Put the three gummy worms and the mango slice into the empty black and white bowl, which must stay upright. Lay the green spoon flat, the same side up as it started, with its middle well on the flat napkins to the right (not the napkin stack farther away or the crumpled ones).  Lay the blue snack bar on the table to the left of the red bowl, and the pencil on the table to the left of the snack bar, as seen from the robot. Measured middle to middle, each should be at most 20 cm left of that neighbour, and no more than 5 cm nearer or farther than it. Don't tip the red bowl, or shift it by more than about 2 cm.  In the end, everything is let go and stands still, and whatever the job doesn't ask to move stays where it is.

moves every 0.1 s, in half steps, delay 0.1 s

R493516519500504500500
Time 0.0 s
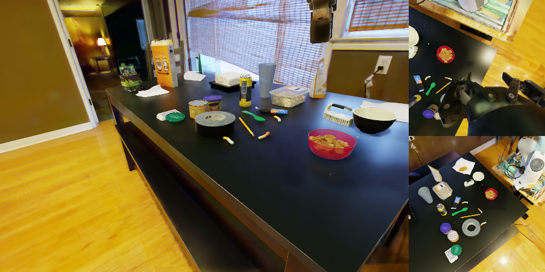C527 R543509335510599492448498414088e637399290

R484530536500508500500
R470562574500518500500
R459588605500528500500
R447610633502536499500
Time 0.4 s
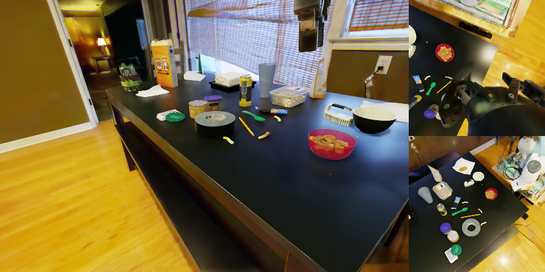C527 R541514340507599493445498417088e632398294

R438622646504542500500
R430628652504546500480
R424630655507550501480
R423630655507550501474
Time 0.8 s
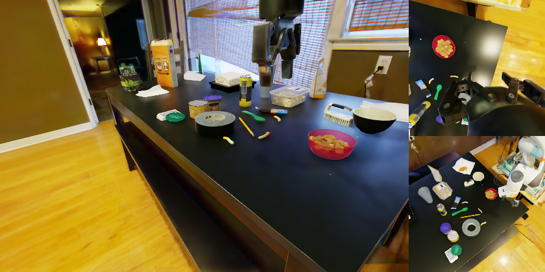C527 R535530359503600494429498430081e616399309

R422632658508548503484
R422630658507542501494
R424630657507538501500
R428620644506530499500
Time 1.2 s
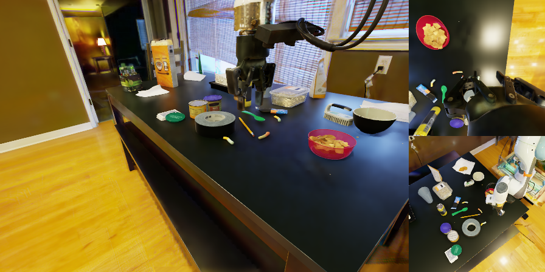C527 R526548381499600498415498448060e599407328

R432610633504522498500
R443588609503514496500
R452568591501510497500
R465540563503506496500
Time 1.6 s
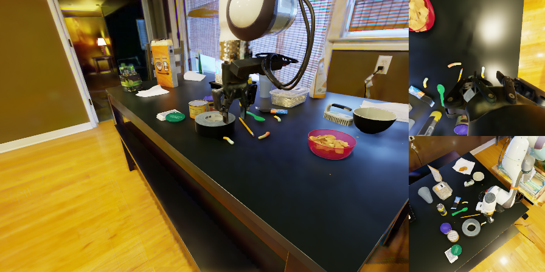C527 R518564397499600499410498457060e587420342

R479520541
R489506523
R494498516
R497494512
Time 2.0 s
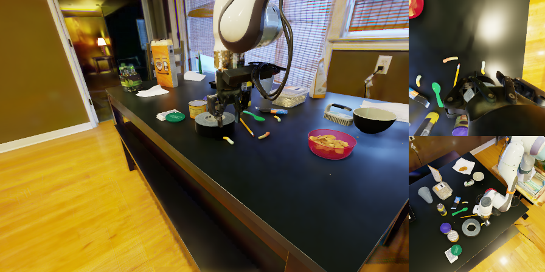C527 R515568402498600500409498458060e584425346

R499496512
R502498508
R503500505
hold
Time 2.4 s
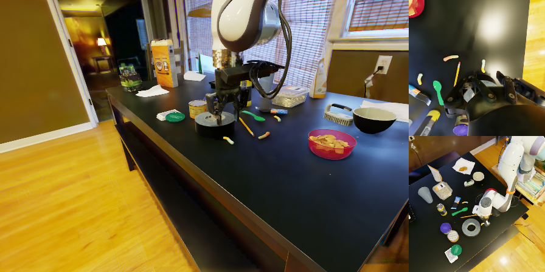C527 R515567403499600500409500459060e584426346

hold
hold
hold
hold
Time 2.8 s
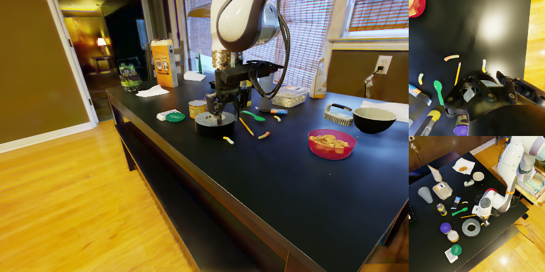C527 R515568404500600500409500459060e583426347

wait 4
R501522497
R502546495
R504568494
R501584497
R495578503
R492566506
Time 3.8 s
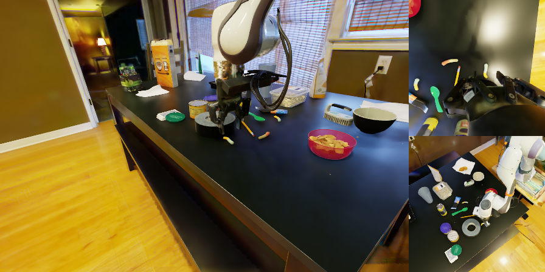C527 R517576402502600499409501459060e581430348

R489544510
R489526510503500505500
R489512510503500505500
R489504510503500505500
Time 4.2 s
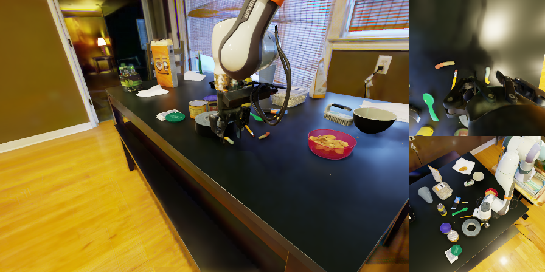C527 R517583402502600499409501459060e579434350

R491502509503500505500
R491504509
R493504508503500505495
R494504505502500504495
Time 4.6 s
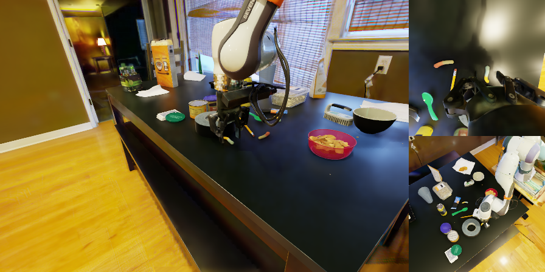C527 R516583402501600499409501459060e578435351

R495504504502500504489
R496504506502500504493
R496504506501500502486
R499504503501500502492
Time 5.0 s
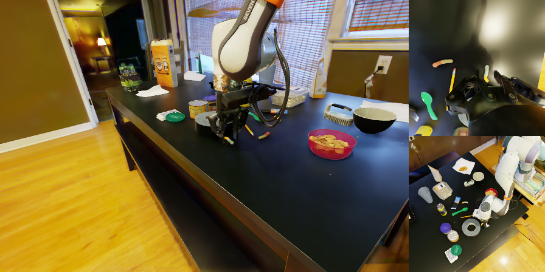C527 R515583403500600500409500459047e578435351

R499502503501500502485
R499500503500500500492
R499500503500500500462
R499498503500500500469
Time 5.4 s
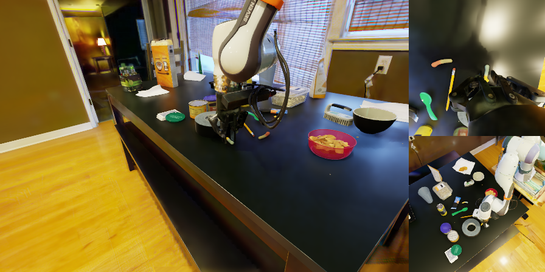C527 R515583403500600500409500459030e578435351

R501500502498500501471
R500500500498500501481
R500500500498500501487
R499500498498500501487
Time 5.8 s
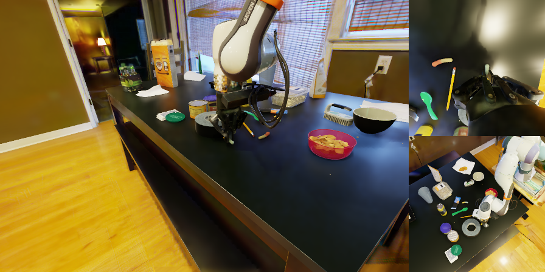C527 R515583404500600500409500460014e578435351

R498500496498500501487
R498500496
R498500496
R498500496
hold
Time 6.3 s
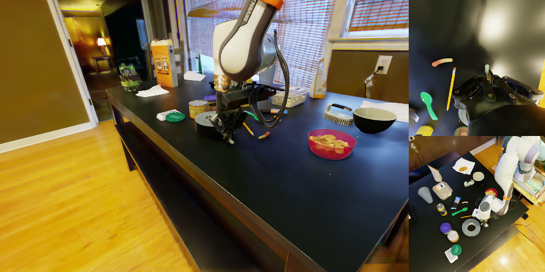C527 R515583404499600500408500460014e578435351

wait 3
R503478496
R506454493
R540438492499504498490
R580424491499508498490
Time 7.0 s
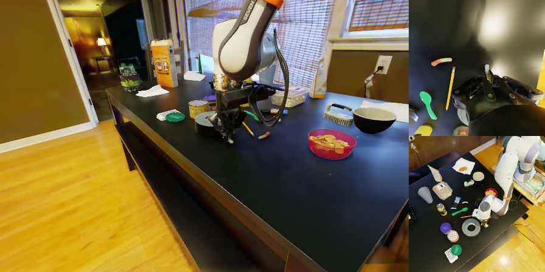C527 R514582404499600500409499459014e579434351

R636422489499512498490
R681424486499514498490
R707430485499512498490
R715436483500508500490
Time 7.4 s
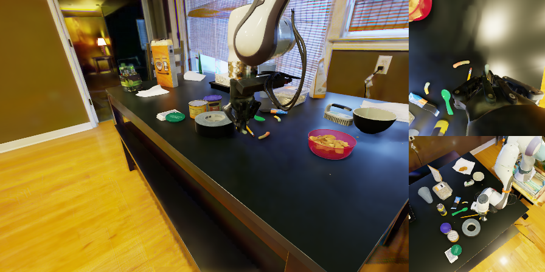C527 R530575406500600499407500464014e587426350

R713442479
R709446479
R706446478504504503490
R703448480504506503490
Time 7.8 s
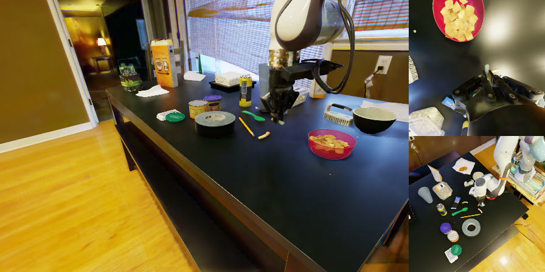C527 R560570408501600498406500466014e601416347

R700448479504508503490
R696448481504512503490
R695450482505518502490
R693450483505522502490
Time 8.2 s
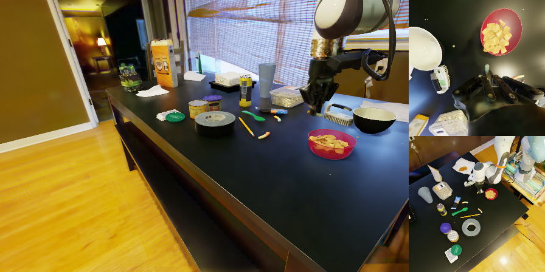C527 R590565408501600498405500470014e613410343

R684456482505530502490
R674462485505534502490
R647472484504536503490
R623482484504534503490
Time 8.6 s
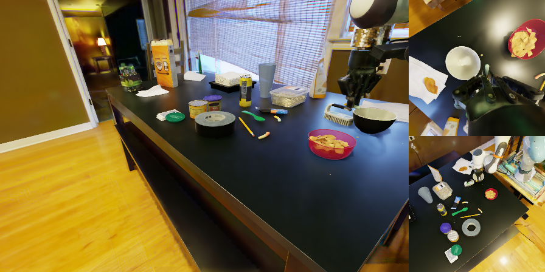C527 R619561409501600499401501484014e622406338

R583494483504526503490
R554504483504518503490
R525504484503512501490
R511504486503506501490
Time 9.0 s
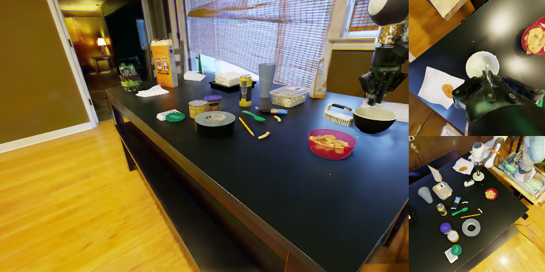C527 R633560409500600499400500496014e626406338

R504502489
R504502489
R502500490
R503500492
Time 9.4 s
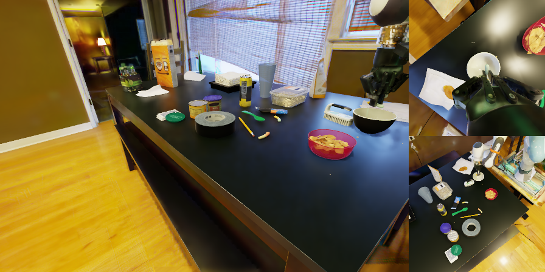C527 R633561408500600498400500497013e626406338

R503500492
R503498492
R500496496
R498494496
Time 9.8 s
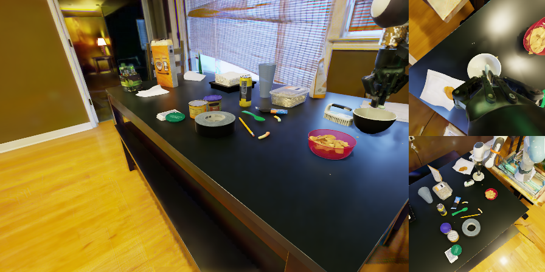C527 R634562407500600500400500498013e626406338

R496494500
R496494500
R497494499
R499494498
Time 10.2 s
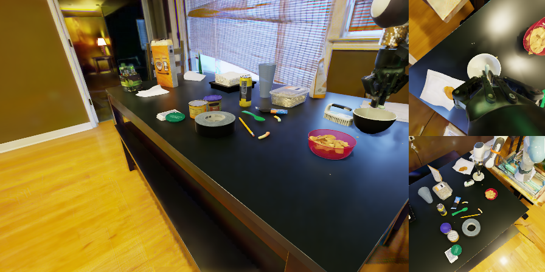C527 R634561407500600500400500498013e626406338

hold
hold
hold
hold
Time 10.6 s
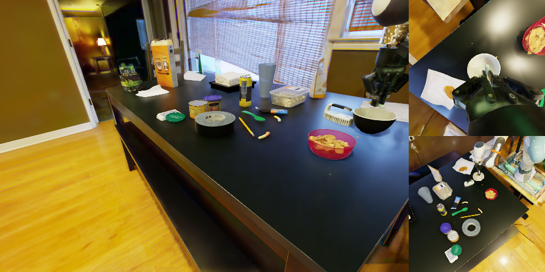C527 R634561407500600500400500498013e626405337

hold
R504528503
R507554506
R507576506
R506594508
R503588512
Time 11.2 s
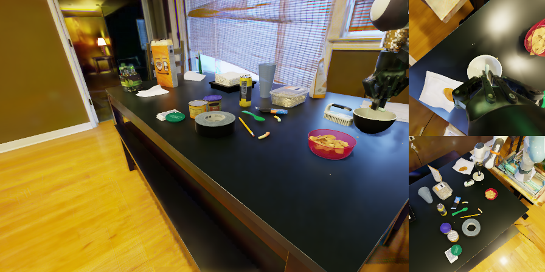C527 R634565406499600500400499498013e626407340

R503578516
R503558521
R502544523
R501530522
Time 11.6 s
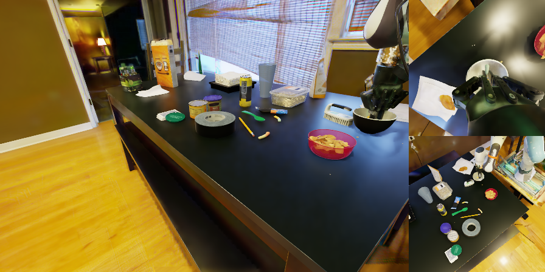C527 R635573405500600499400500498013e625412348

R499522521
R498518519
R500516518
R499518516
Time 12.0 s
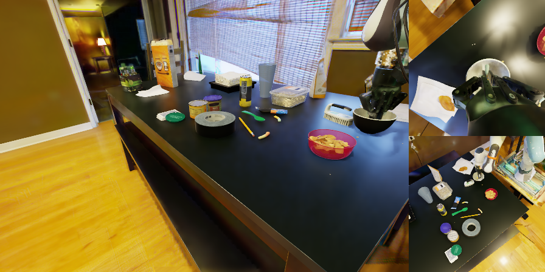C527 R635575406500600499400500498013e626413350

R499518516
R500516513
R501514511
R501508506
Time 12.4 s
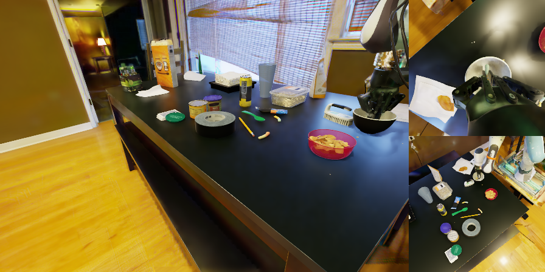C527 R635576407500600500400500498013e626414351

hold
hold
R499496498
R499496498
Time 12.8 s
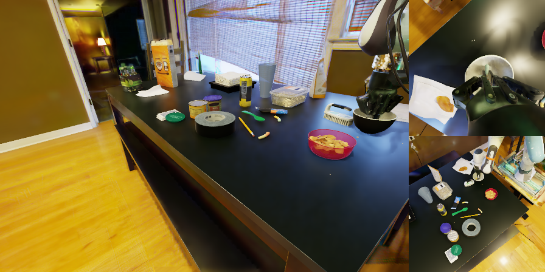C527 R635577408500600500400500498013e626415353

R499496498
R499496498
R499496498
R499496498
R499496498
R499496498
R499494498500502500520
R499494498500502500520
R498472496500500500520
R498452496500500500511
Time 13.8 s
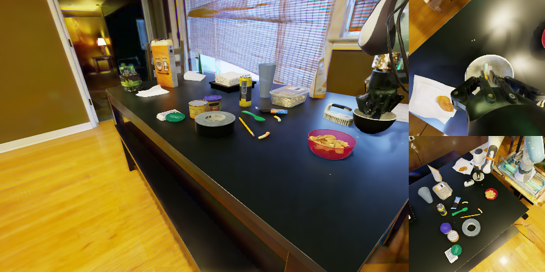C527 R635577409500600500400500498026e626414352

R490414498
R481382498
R455376508
R433384514497500499500
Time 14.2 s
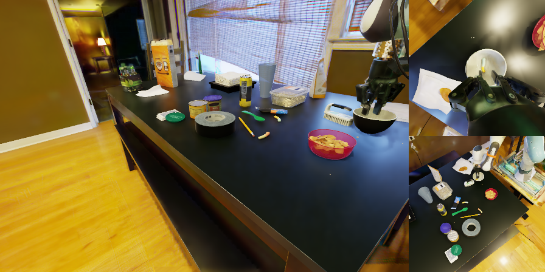C527 R633567412499600502400499498033e625410345

R401424529496500497508
R379464543494502496508
R365512561494508496522
R359546575493514494516
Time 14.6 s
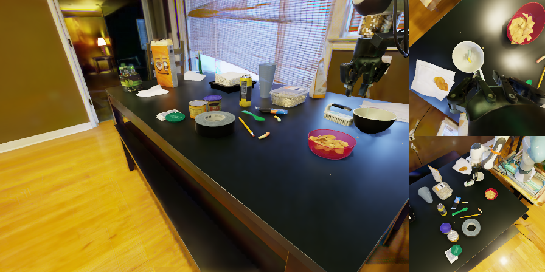C527 R617554417497600503400497497042e622405336

R360574583493516494517
R361592590492516493508
R364598592492512493500
R365600594492508493500
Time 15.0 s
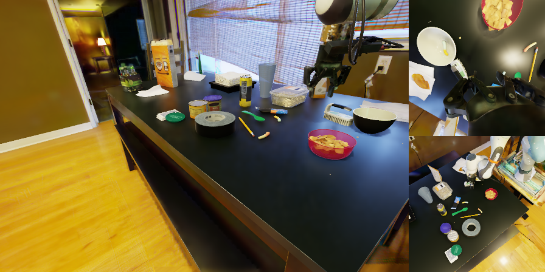C527 R595559427497600503400497503061e614411345

R379592585493502494500
R392584580495496494500
R418570565495496494500
R439558553495496494500
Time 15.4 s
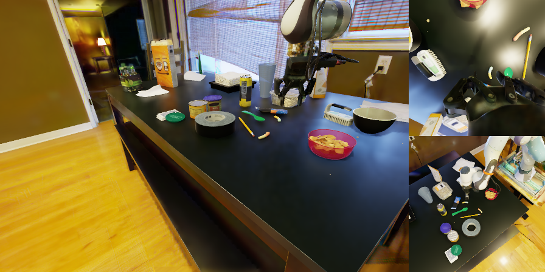C527 R575569437497600502400497502061e604422356

R467542538495498494500
R487532524495500494500
R500524513495502494500
R505520506497502493500
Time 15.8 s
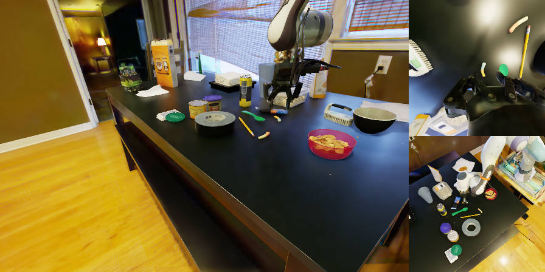C527 R569572442497600502400497500061e600428360

R506518504497502493500
R508518503497502493500
R508518503497502493500
R506514504
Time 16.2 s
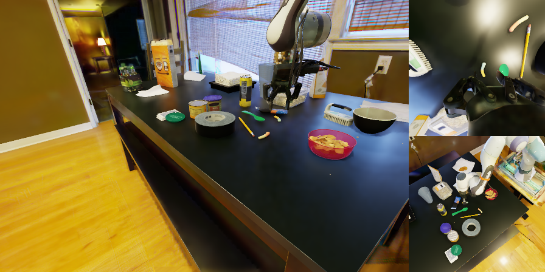C527 R569573442498600500400498500061e600429361

R506508504
R504502503
hold
R500496500
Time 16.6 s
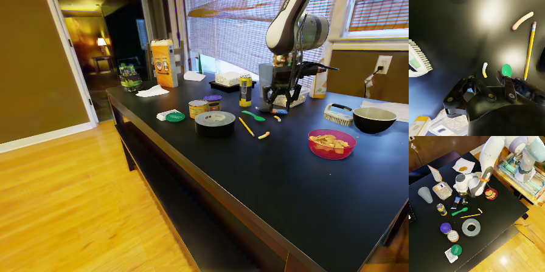C527 R569575443500600500400500501061e599431362

R499496498
R501496497
R501496497
R501496497
R501496497
R501496497
R501498497
R501514497501496502500
R501530497501494502500
R502544499501492502500
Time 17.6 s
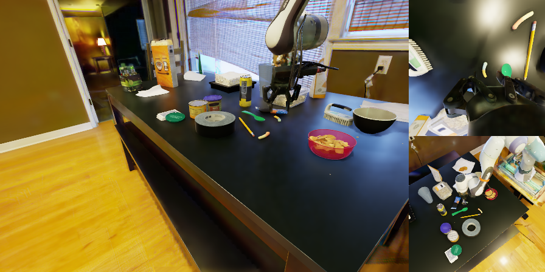C527 R569575443500600500400500501061e599431362

R502554499501492502500
R500550504502494504500
R495540509504494503500
R493528514504496505500
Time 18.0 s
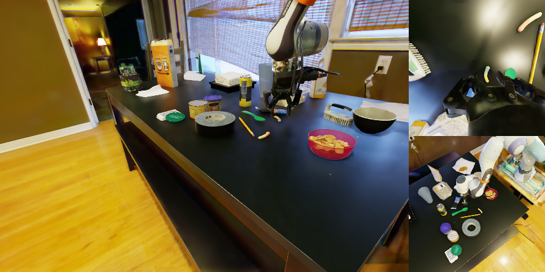C527 R571580441502600498400502500061e598433363

R492518517504496505500
R491514518504496505495
R492512517504496505495
R492512515504496505489
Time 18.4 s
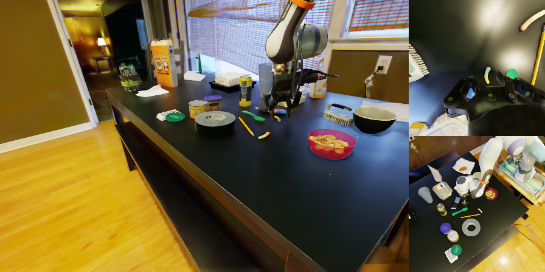C527 R571582441502600498400502499057e598435364

R493514514504496505493
R493514514504496505486
R494514511502496504492
R495510509502498504484
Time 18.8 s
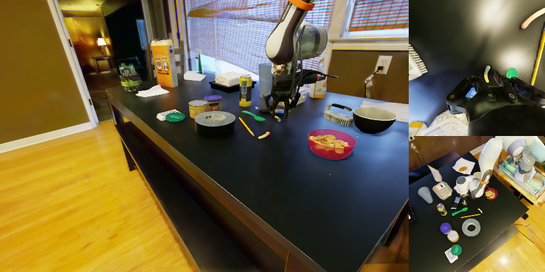C527 R570582442501600500400501498043e598435365

R497506508501498502491
R498502505501500502462
R496498502500500500470
R497498499500500500472
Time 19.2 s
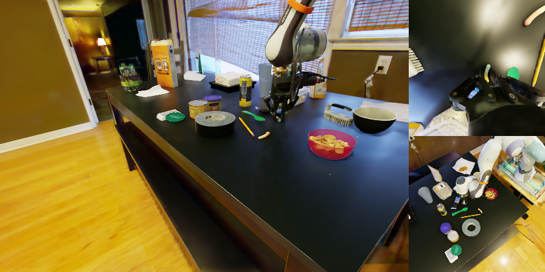C527 R570584444500600500400500497023e598437366

R498500496498500501482
R501500497498500501485
R501500497500500500485
R501500497500500500485
R500478496
R499456494
R524428480500504500490
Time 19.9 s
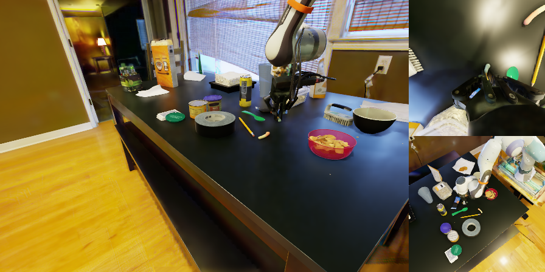C527 R569583444500600501400500497015e599436365

R551404463497508499490
R597388433497514499490
R629380408495520498490
R652380391496524500490
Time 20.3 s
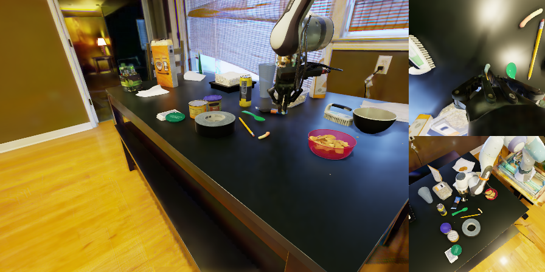C527 R575574444500600502400500500015e602429361

R658384380496526500490
R657388373496528502490
R652394371497530504490
R651406370497532504490
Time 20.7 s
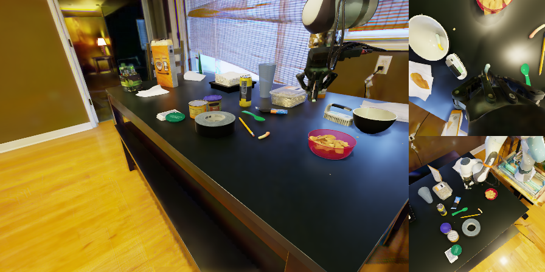C527 R599560433501600501401501513015e612415350

R649418370497534504490
R639454377497534504490
R625486386499532503490
R599540405498526501490
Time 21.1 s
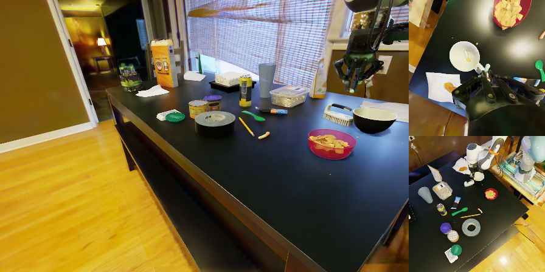C527 R622551420500600500405500531015e621405337

R575582425500520500490
R544604448500514500490
R526614466500510500490
R511602481
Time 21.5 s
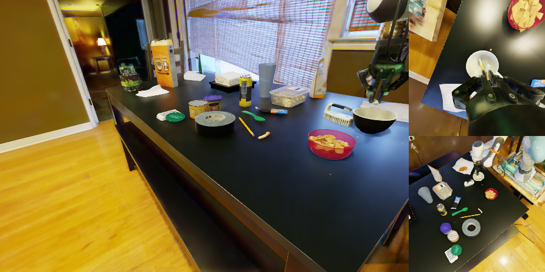C527 R634561410500600500408500540015e624406338

R504586489
R502562499
R503542505
R503524507
